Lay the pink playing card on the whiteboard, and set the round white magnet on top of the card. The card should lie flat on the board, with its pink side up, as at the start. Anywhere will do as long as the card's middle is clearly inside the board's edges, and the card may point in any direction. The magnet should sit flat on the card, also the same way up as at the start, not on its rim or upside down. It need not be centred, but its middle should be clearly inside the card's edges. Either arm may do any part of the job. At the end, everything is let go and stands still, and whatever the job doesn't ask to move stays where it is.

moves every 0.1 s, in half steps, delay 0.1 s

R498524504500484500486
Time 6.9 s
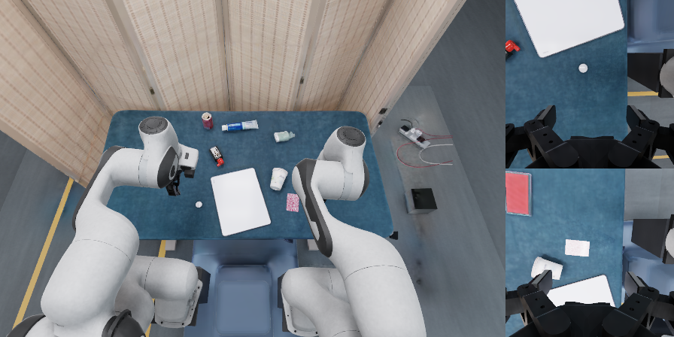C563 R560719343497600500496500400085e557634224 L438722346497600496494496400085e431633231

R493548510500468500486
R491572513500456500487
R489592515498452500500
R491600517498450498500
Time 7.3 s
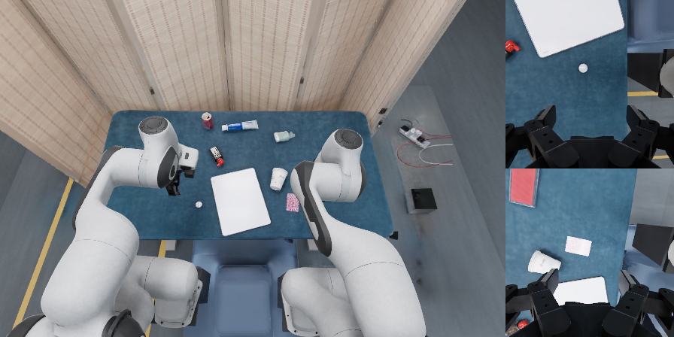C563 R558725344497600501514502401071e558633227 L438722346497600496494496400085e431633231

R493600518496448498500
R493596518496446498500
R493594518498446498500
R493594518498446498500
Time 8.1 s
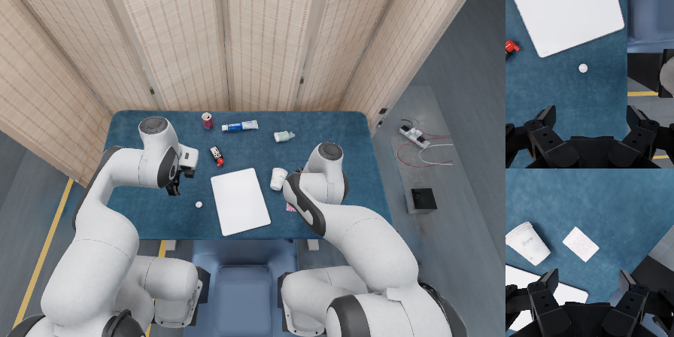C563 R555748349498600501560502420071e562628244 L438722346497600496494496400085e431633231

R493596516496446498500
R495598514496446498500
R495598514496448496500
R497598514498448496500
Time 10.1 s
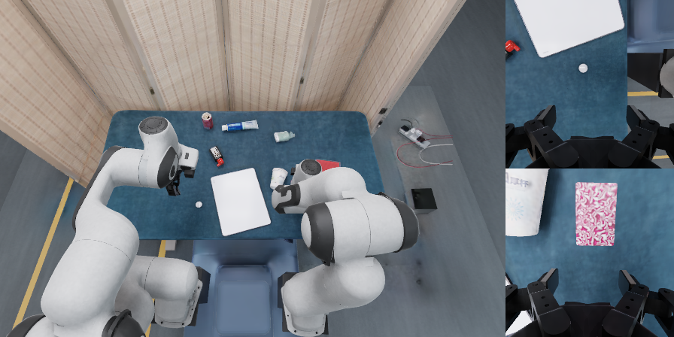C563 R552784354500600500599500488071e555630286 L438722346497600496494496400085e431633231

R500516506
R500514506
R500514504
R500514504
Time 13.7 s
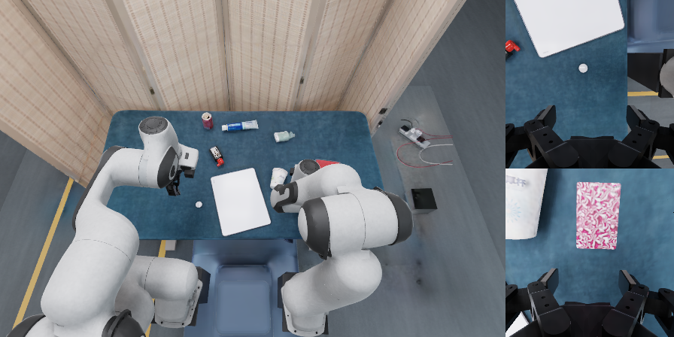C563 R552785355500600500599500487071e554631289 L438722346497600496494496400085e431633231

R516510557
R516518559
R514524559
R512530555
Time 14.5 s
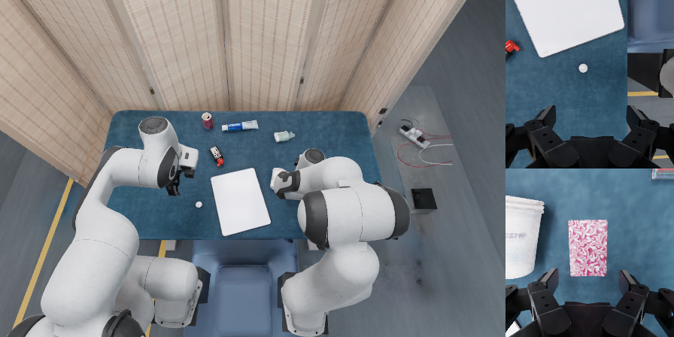C563 R556784366500600501599500485071e554633294 L438722346497600496494496400085e431633231

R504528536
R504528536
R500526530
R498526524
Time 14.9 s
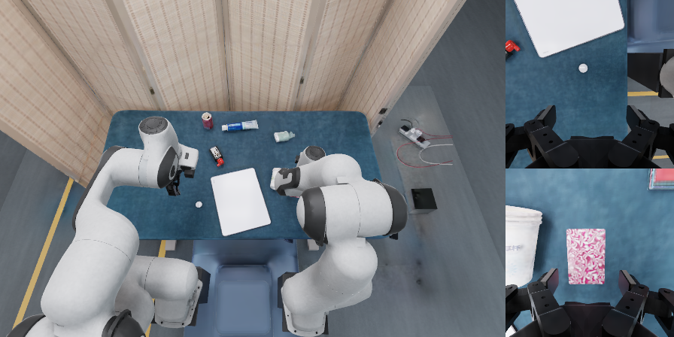C563 R557784369500600501599500485071e554634295 L438722346497600496494496400085e431633231

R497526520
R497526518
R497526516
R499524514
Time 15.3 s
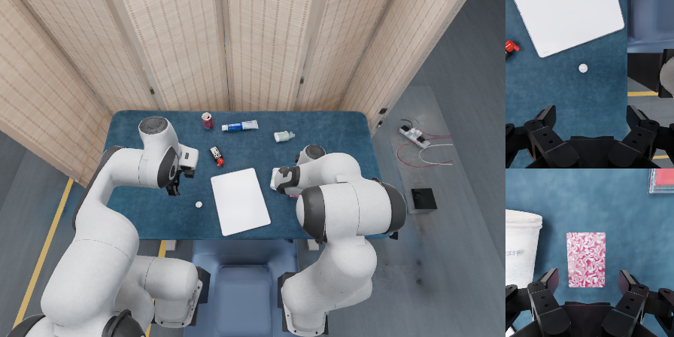C563 R557785370500600501599500485071e554635297 L438722346497600496494496400085e431633231

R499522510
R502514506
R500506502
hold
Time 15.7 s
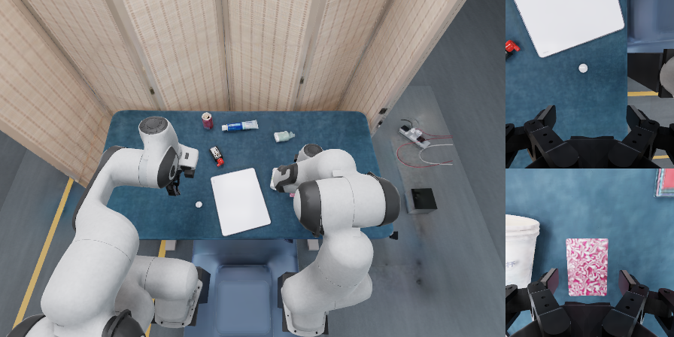C563 R557789372500600499599499485071e553636301 L438722346497600496494496400085e431633231

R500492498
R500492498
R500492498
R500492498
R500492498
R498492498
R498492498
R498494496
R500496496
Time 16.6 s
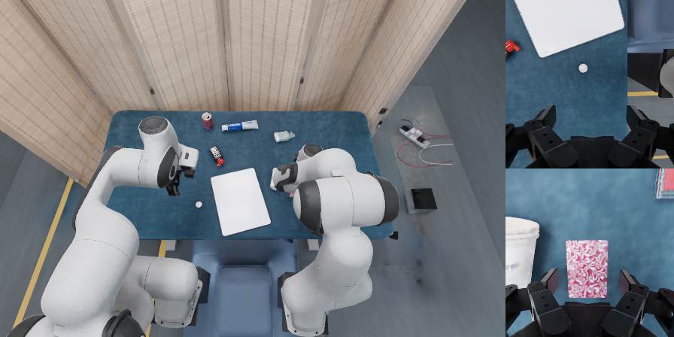C563 R557788372500600499599500485071e553637301 L438722346497600496494496400085e431633231

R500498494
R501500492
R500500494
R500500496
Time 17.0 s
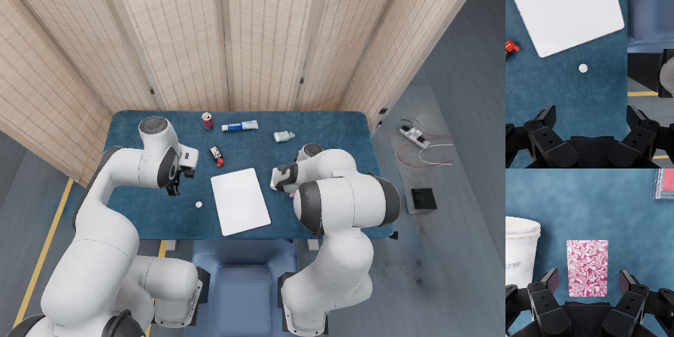C563 R557788372500600499599500485071e553636300 L438722346497600496494496400085e431633231

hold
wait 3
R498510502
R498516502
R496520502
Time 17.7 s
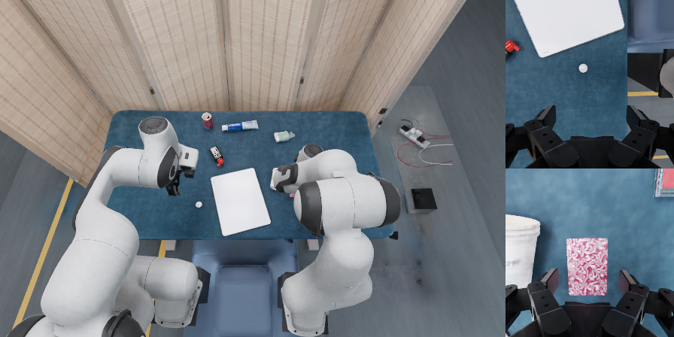C563 R557788371500600500599500485071e553636300 L438722346497600496494496400085e431633231

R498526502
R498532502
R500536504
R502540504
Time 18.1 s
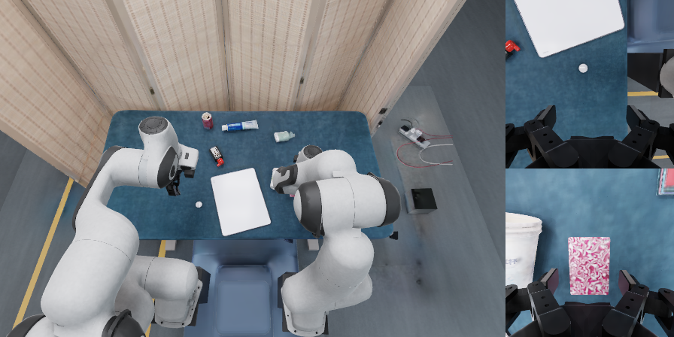C563 R556789371500600500599500485071e553636301 L438722346497600496494496400085e431633231

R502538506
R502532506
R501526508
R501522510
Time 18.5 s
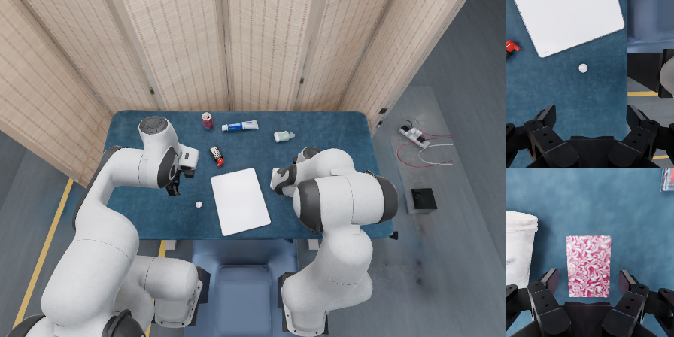C563 R556791370500600500599500485071e553637302 L438722346497600496494496400085e431633231

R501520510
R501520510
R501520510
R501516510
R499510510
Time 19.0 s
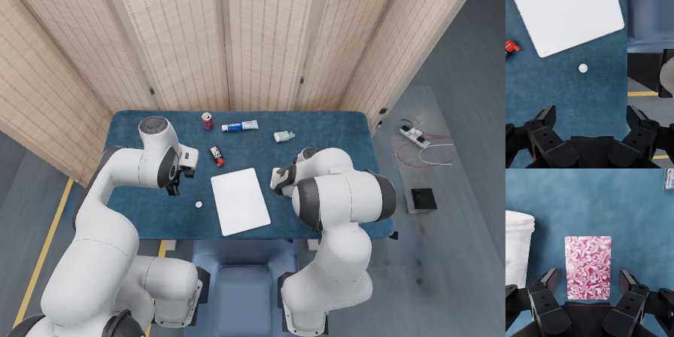C563 R556793371500600500599500485071e553638304 L438722346497600496494496400085e431633231

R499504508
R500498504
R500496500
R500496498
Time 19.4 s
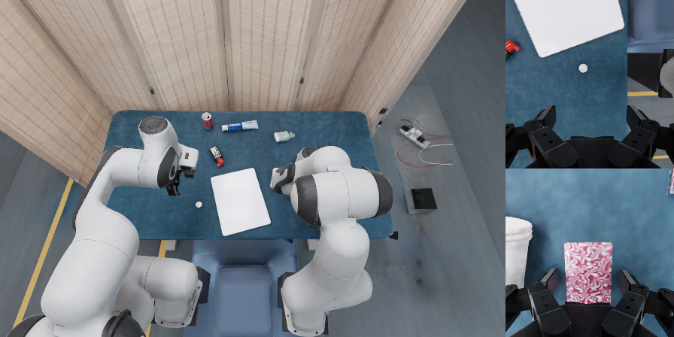C563 R556794372500600500599499485071e552640306 L438722346497600496494496400085e431633231

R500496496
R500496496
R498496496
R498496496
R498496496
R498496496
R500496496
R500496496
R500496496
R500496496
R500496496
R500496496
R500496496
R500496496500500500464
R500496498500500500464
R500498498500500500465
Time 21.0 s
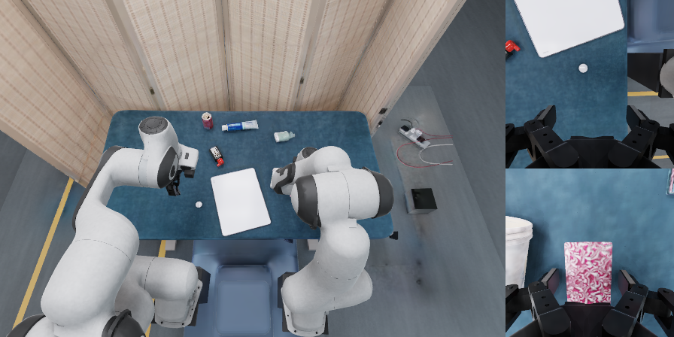C563 R556793372500600500599500485055e552639305 L438722346497600496494496400085e431633231

R502500498500500500480
R504504496498500500483
R502504500500500500483
R500502502500500500483
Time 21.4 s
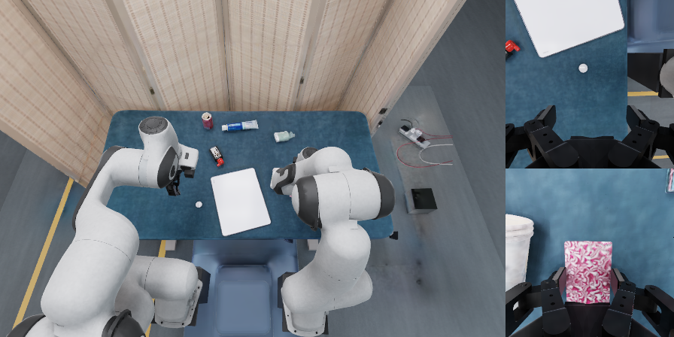C563 R557793371500600500599500485052e553639304 L438722346497600496494496400085e431633231

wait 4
R498484504
R498468504
R498438502
R500412502
R500424500
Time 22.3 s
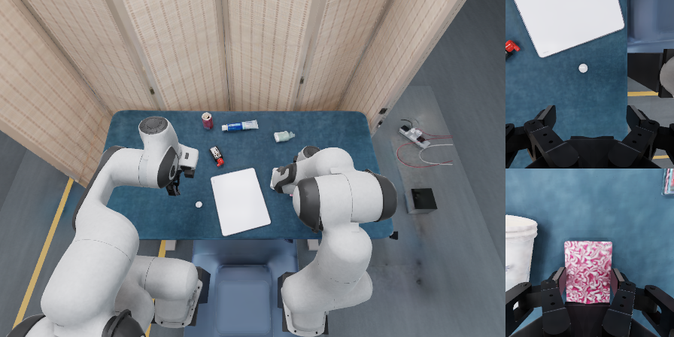C563 R556788372499600499599501485052e553637301 L438722346497600496494496400085e431633231

R500446496
R501472492
R501492488
R501500488
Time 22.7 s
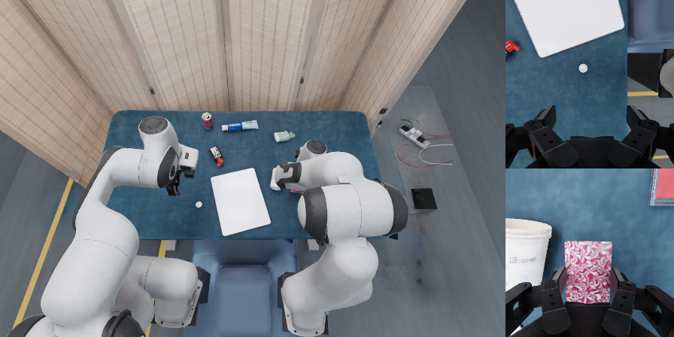C563 R556781373498600501599502486052e554634295 L438722346497600496494496400085e431633231

R503500490
R500500494
hold
hold
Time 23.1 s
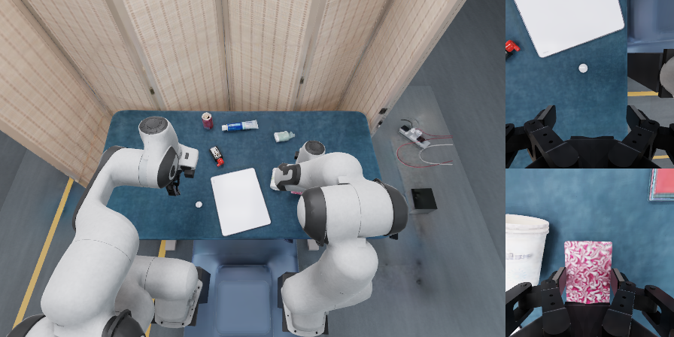C563 R556782371500600500599500485052e554634295 L438722346497600496494496400085e431633231

R502496500
R502496500
hold
hold
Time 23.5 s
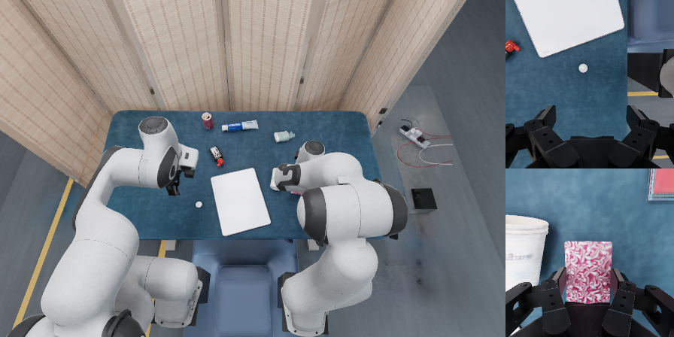C563 R557782372500600500599500485052e554633295 L438722346497600496494496400085e431633231

hold
hold
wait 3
R494476500
R490452499
